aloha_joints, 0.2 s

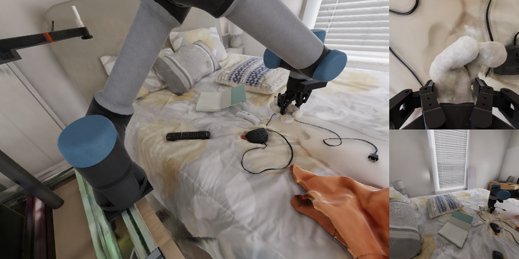R joints -204 -47 81 -124 -90 94, 706 -162 97, 0 1 -100, -89 46 0, 53. Camera 35 -384 502, 45 65 -61, 77 -63 -12
[-3.555, -0.823, 1.422, -2.166, -1.566, 1.638, 0.62]

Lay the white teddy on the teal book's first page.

[-3.550, -0.850, 1.404, -2.126, -1.564, 1.642, 0.15]
